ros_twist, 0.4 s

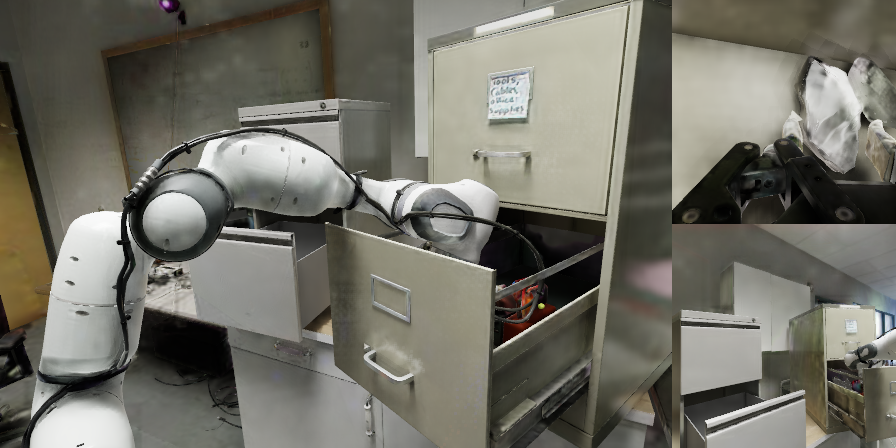R 421 -306 171, -35 26 -90, 28 95 17, 54. Camera -171 -562 602, 80 54 -24, 55 -83 -6

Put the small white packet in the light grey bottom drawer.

twist: {linear: {x: -0.001, y: 0.000, z: -0.004}, angular: {x: 0.00, y: 0.01, z: 0.00}}
gripper: {position: 0.054}
